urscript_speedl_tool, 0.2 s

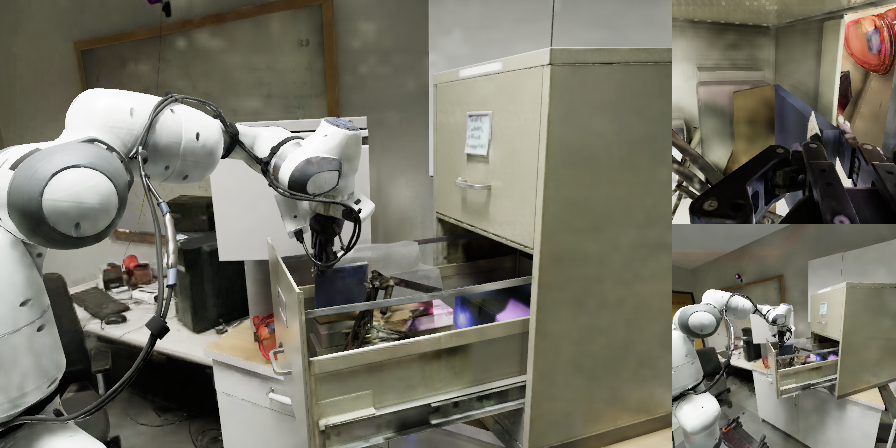R -53 325 940, -18 92 35, -26 -39 88, 18. Camera 680, -1 23 97, 100 5 0

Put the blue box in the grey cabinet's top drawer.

speedl(in_tool([0.039, 0.015, -0.127, 0.42, -0.06, 0.02]), a=5)
rq_move(255)
